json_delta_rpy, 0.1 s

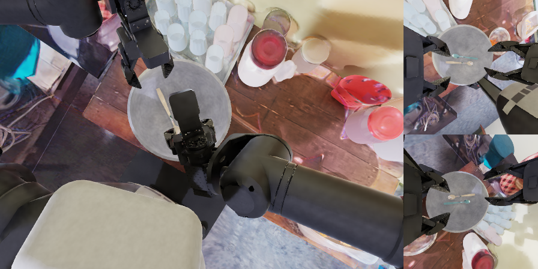R 270 48 226, 24 35 -91, 76 -65 -5, 65. L 321 189 233, -34 -24 -91, -84 51 18, 65. Camera 235 -22 874, 6 4 -100, 54 -84 0

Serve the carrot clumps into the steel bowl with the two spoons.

{"done": true}
